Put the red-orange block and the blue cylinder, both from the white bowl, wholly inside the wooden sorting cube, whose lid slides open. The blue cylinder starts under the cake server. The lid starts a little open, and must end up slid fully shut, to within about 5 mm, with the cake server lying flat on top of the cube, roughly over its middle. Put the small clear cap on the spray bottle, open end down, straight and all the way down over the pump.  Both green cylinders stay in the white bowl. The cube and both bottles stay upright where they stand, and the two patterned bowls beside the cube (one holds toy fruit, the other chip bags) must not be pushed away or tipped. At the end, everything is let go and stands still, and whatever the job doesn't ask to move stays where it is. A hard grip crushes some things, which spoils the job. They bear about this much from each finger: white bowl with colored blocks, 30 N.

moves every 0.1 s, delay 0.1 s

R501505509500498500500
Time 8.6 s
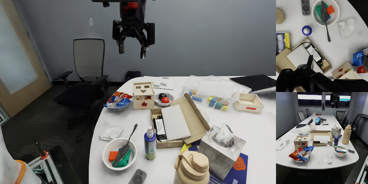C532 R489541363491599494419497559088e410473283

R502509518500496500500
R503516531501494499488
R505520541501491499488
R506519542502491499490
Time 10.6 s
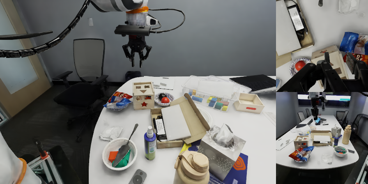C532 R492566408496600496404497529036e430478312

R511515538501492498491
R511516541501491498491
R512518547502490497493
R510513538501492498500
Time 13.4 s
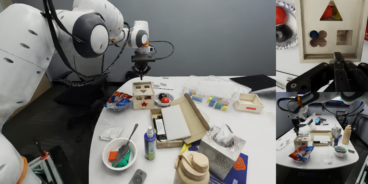C532 R497608457498600499400498498000e449516351

R504500507
R505499506
R504499506
R504500505
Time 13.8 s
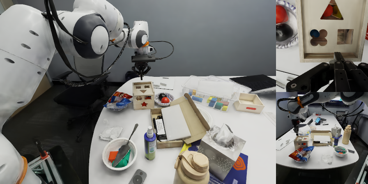C532 R498608457498600499400498497000e449517351

R502500504
R501501502
hold
hold
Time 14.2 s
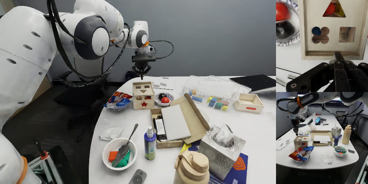C532 R498609458499600499400499496000e449518351

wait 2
R501508496
R501517493
R501525490
R500529486
R500526487
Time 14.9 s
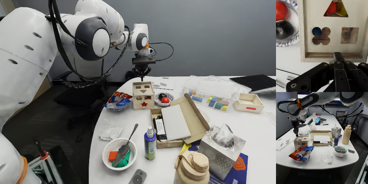C532 R499613458500600500400500496000e450519352

R500521489
R500516491
R500513492
R500509493
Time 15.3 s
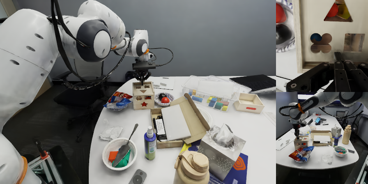C532 R499619457500600500400500496000e450520352

R500507492
R500507485
R501507479
R501507468
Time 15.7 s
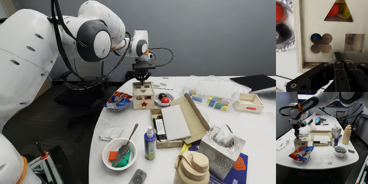C532 R499620457500600501400500496000e450519352

R501507458
R501507450
R499507446
R498507444
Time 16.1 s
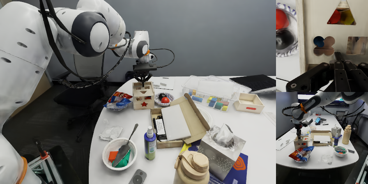C532 R500620452501600501400501496000e450514348

R496507444
R495507445
R494507446
R494506449
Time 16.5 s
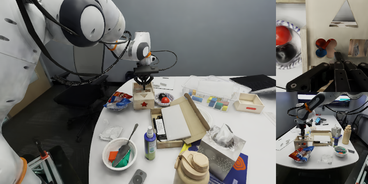C532 R501620441501600501400501495000e450506343

R493506452
R493505454
R493505456
R493505464
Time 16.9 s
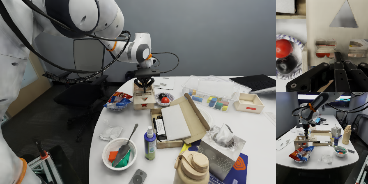C532 R502620432502600500400502495000e449501338

R492505472
R492496478
R491488481
R492481482
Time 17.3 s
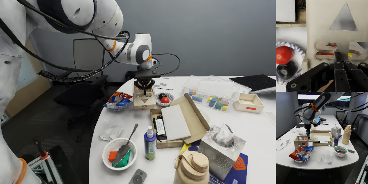C532 R502620428502600500400502495000e448498336

R492474484
R491478484
R489484483499502503500
R488491483498502504500
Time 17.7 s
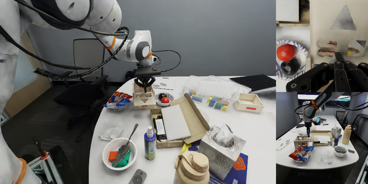C532 R503615428503600501400503495000e447496334

R488495484498502504500
R489496485498502504500
R489496485498502504500
R491495487499501503500
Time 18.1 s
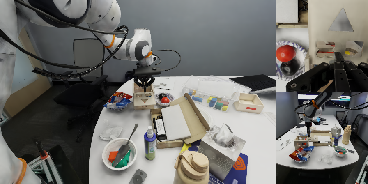C532 R502614426502600500400502496000e447495333

R494495491
R496497495
R498499498
hold
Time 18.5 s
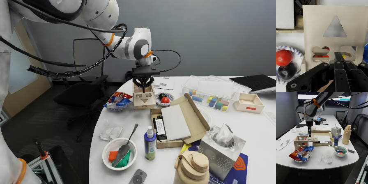C532 R500613423500600500400500496000e446493331

R501502502
R501502503
R502501503
R502501503
R502501503
R502501503
R502501503
R502501503
R499498491500503498514
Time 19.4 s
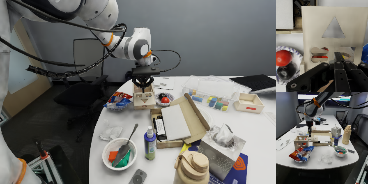C532 R499613423500600500400500496000e446493331

R495494479500506496500
R491494464500509494508
R488492453500512492500
R487491445500512491500
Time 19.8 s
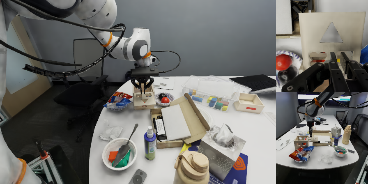C532 R498613419500600499400500501013e444491329

R486491442500512490506
R485492441500512489506
R483493441500512489505
R486494456501509491500
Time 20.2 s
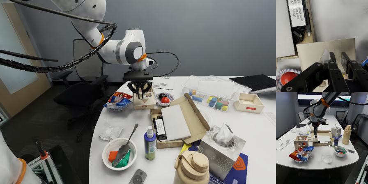C532 R495612405507600497401507511017e438484321

R485495457501509492506
R486495456501510492506
R486496451501511491505
R488496461501508492500
